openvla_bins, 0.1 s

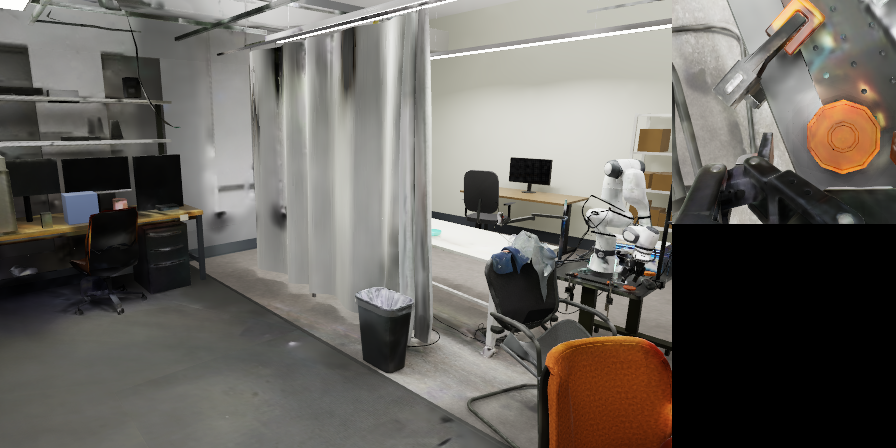R 1704 340 2696, -13 90 42, 95 -1 32, 86. Camera 967, 0 -98 -22

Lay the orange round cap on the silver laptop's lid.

128 130 129 128 128 128 248
